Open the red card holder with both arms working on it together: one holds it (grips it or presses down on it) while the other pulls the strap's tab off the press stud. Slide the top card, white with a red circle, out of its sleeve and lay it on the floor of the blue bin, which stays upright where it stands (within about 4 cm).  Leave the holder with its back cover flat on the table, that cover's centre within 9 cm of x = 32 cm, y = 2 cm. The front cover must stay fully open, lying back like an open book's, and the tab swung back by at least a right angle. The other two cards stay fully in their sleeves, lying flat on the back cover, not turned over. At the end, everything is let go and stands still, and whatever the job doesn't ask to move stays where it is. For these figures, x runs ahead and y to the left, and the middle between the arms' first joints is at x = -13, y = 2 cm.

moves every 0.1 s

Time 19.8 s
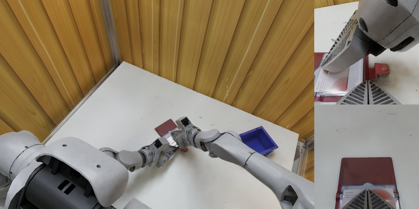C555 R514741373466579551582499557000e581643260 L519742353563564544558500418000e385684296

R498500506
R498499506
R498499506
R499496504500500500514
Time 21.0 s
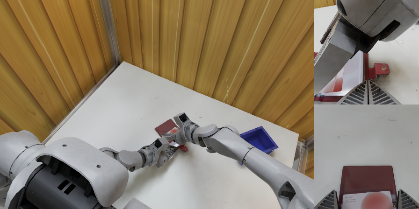C555 R512738375465579551582499558097e581643262 L519742353563564544558500418000e385684296

R502498502500500500510
R502497503
R502497503
R502497503
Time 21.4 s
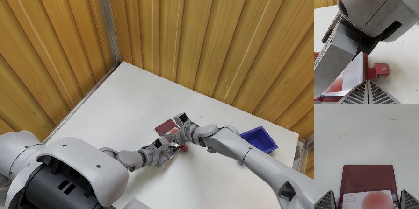C555 R512738375465579550582500558101e581643262 L519742353563564544558500418000e385684296

R502497503
R502498502
R501498501
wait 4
R498503503500497500500
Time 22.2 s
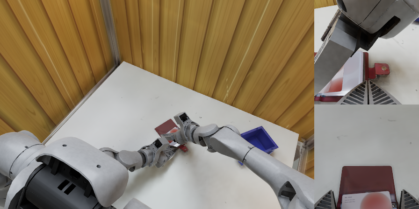C555 R512738375465579550581499558101e581643263 L519742353563564544558500418000e385684296

R495505505500495500500
R493505505500494500500
R494505502500496500500
R496505502
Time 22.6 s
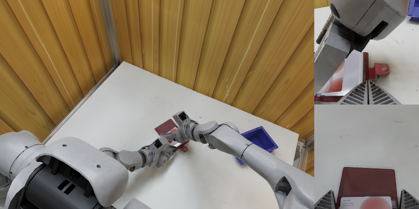C555 R511739377463579548578499562101e580644265 L519742353563564544558500418000e385684296

R497506500500498501500
R497507499500498501496
R497508498
R496508497
